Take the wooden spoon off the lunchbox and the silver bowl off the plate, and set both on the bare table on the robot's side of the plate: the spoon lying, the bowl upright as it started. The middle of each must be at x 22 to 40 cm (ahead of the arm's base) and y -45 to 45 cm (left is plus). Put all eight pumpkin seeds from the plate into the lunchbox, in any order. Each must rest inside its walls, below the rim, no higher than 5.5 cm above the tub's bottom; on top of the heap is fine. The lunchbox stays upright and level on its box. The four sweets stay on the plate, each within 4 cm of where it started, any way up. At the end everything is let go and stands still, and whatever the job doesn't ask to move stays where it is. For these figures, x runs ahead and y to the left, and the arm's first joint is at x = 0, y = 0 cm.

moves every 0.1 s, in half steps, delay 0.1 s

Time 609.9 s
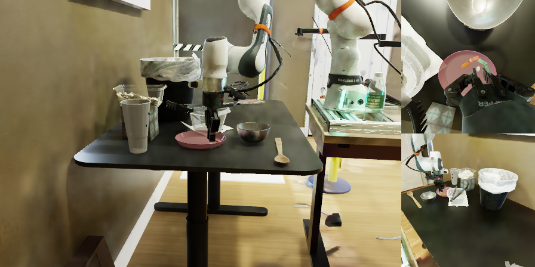C515 R511590564496600503518504402025e580443609

R504530495497508500500
R505528494497508500500
R505526494497508500500
R504520495499506498500
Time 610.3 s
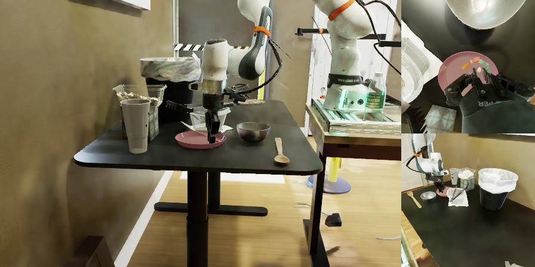C515 R511592565496600502517503401025e579444610

R502516496499506498500
R501514494500506500500
R499512496500506500500
R499512496500506500500
R501512494500506500500
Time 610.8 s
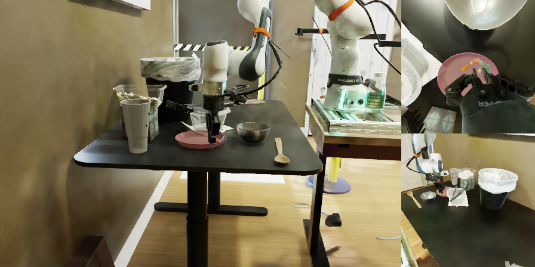C515 R511593565497600502517503401025e579444609

R499512496498506501494
R498508494498504501494
R498506497500502500491
R500508497499500498495
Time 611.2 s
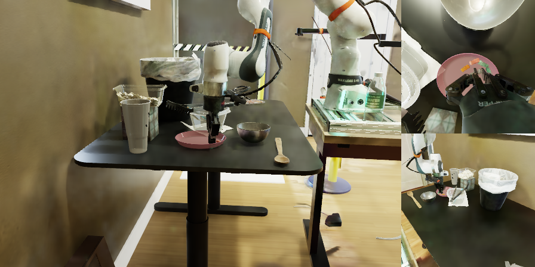C515 R511594565496600502514502401018e579445609

R500508497499500498484
R502508499499500498487
R502506499499500498490
R502506499499500498490
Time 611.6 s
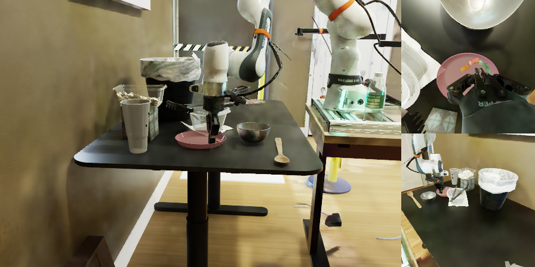C515 R511594564496600502514502401011e579445609

R500502497499500498490
R499500498
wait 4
R499472498
R499446498
R488404504
R479364516501498502490
R469336526502496503490
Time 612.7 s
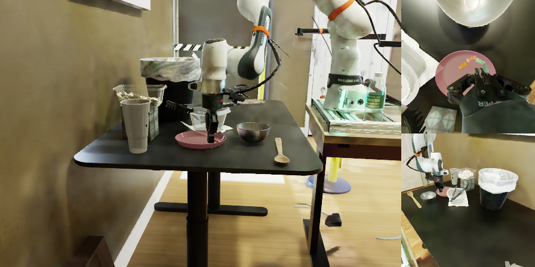C515 R509590562496600500512500401011e580443610

R468322534504496505490
R471322537505494504490
R472328536505494504490
R464340538504494502490
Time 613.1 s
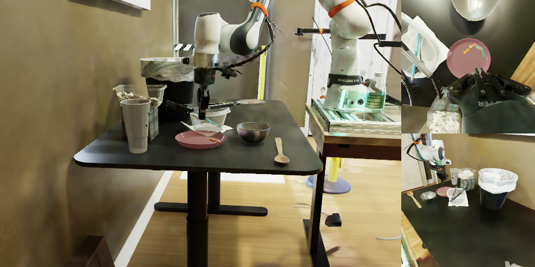C515 R501568565493600499512500401011e587434614

R453350541502496503490
R435368547
R419384552502496503490
R415414547
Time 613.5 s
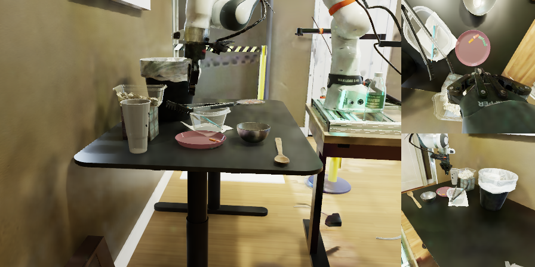C515 R491548570490600499512500401011e592428617

R417438543501494502490
R417460536
R414476536500496500490
R410484536
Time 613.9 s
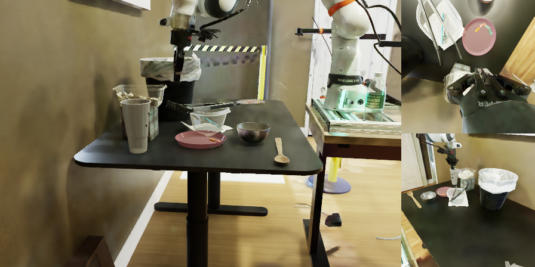C515 R478539576488599499512501401011e589431618

R408486538500496500490
R434486525
R434496525
R431502525501494502490
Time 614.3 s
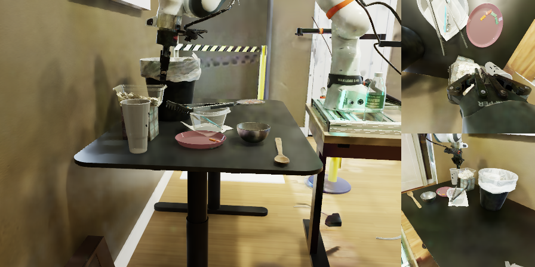C515 R466539581487599498512499401011e583438619

R423506528502494503490
R440502523504494502490
R452512519504496502490
R462516516504496502490
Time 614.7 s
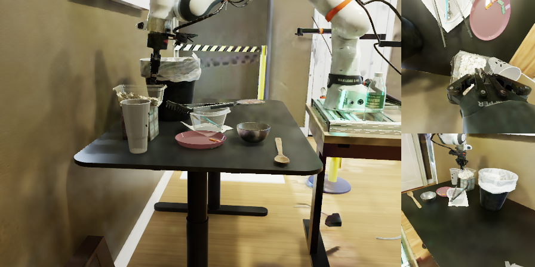C515 R457542584486599496512498401011e577446620

R468518514506494501490
R472514516507494502490
R478504514507494502490
R483498513507494502490
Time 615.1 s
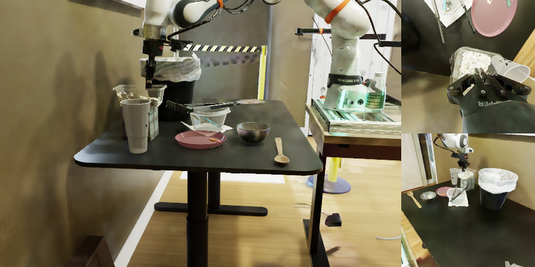C515 R453548585486599495512497401011e574452619

R486494511505496504490
R489494511506496505490
R489496511506494505490
R489494511506494505490
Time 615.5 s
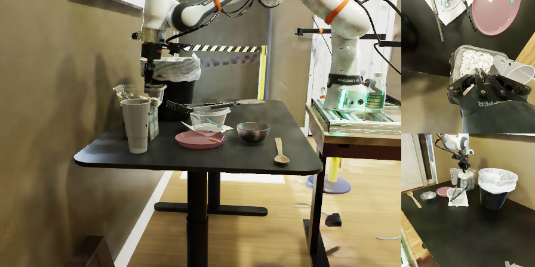C515 R451551586486599495512497401011e573455619

R487494510506494508490
R487494510504496509490
R490488510506496508514
R496484511506496505512
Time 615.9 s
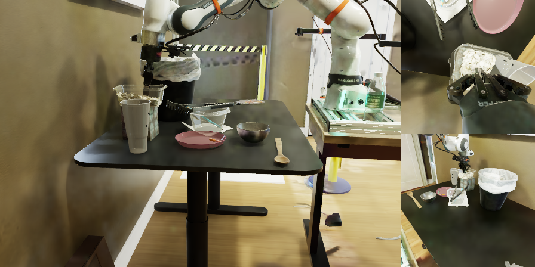C515 R450553586484599495512497401011e572456619

R497480510506496505511
R497480510506496505500
R499480508506496505500
R502480509505496504500
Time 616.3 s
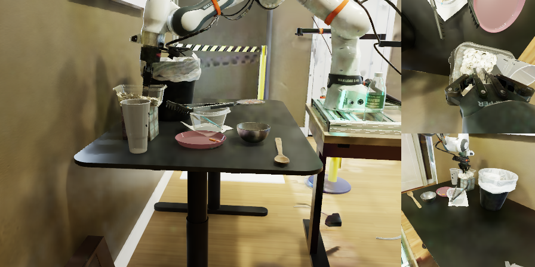C515 R449553586483598495512497401022e572457619

R505482506504496502500
R508486507
R509492506
R510498503
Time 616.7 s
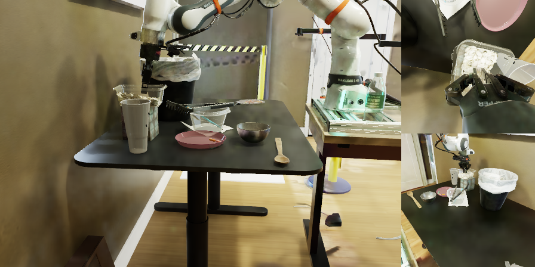C515 R449551587481598497514499401022e572455619

R508502501
R504504499
hold
hold
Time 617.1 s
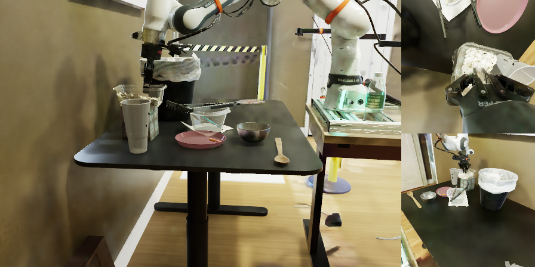C515 R450551587482598497515500401022e573454619

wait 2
R504460499
R512420496
R525400493499500498513
R541398491499500496513
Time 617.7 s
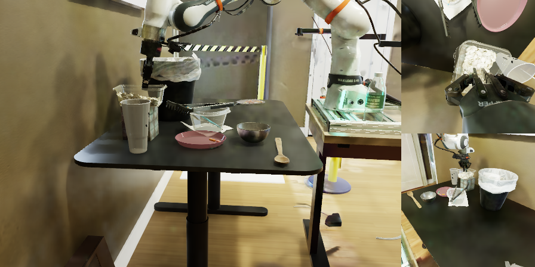C515 R449546588480598497515500401023e574452619

R556418487498500494527
R563438487497502492518
R567452489497502492535
R569458488497502492525
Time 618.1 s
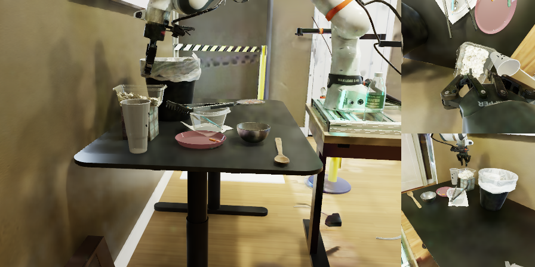C515 R453533587479598498515501401050e580442620

R569456488497504492534
R566454485498504494524
R550466487496504495515
R537478489496504495506
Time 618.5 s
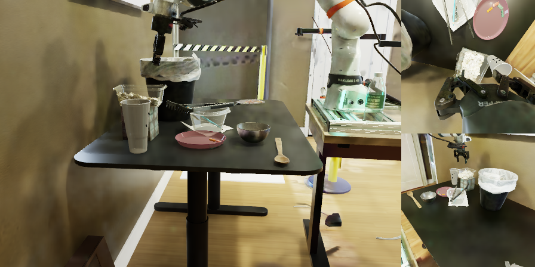C515 R461527586480598498516501401086e585435620

R523490490496506495500
R516496491496506495500
R509498488495506496500
R506498488495504496500
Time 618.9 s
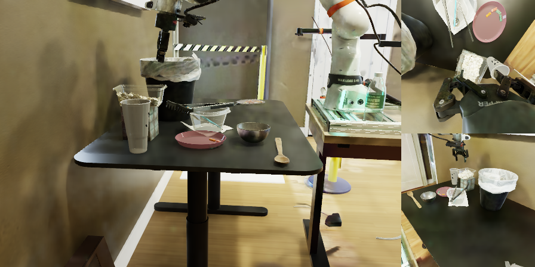C515 R464525586481598499516502401088e588432620

R504496489496504498500
R502496493
R502496496
hold
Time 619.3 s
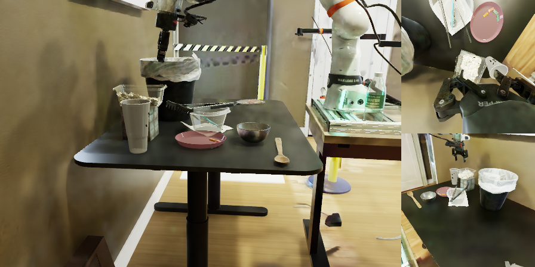C515 R464525585481598497514500401088e588432620

hold
hold
hold
hold
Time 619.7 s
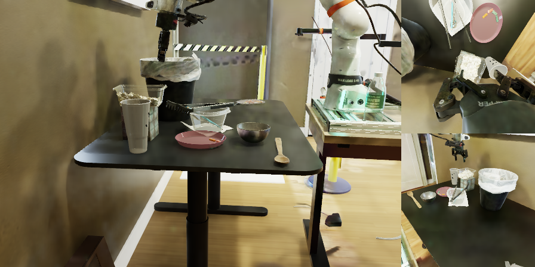C515 R465524585482598497514500401088e588432620

hold
hold
hold
hold
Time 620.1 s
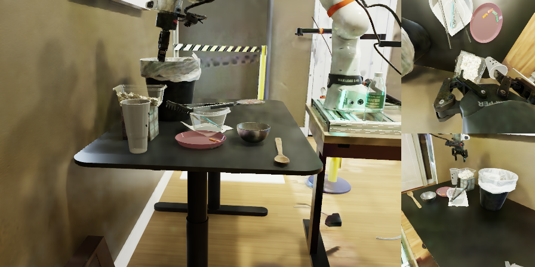C515 R465524585482598497514500401088e588432620

hold
hold
hold
hold
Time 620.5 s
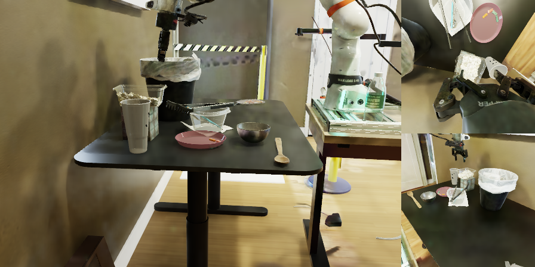C515 R465524585482598497514500401088e588432620

hold
hold
hold
hold
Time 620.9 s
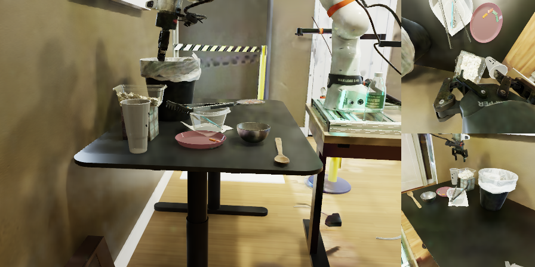C515 R465524585482598497514500401088e588432620

done
